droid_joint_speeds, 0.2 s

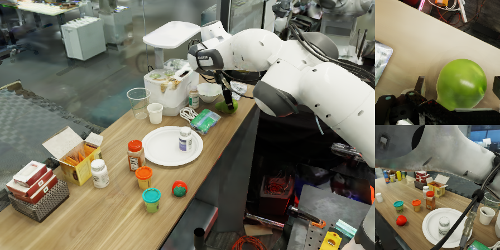R joints -4 61 -49 -67 27 105 -72, 570 -435 38, -27 -12 -96, -43 90 1, 83. Camera 201 630 702, 39 -72 -57, -88 -47 0

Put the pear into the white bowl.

[0.00, 0.01, 0.00, -0.03, 0.02, 0.03, -0.01, 0.00]
